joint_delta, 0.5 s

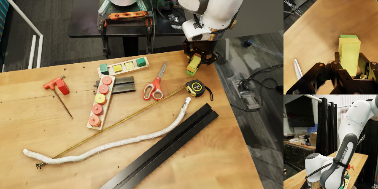R joints 9 25 26 -131 -23 151 85, 421 312 49, -1 -1 -100, 53 85 -2, 32. Camera 864 103 642, -45 0 -89, -2 100 1

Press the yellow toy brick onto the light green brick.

R519515479500473528522468
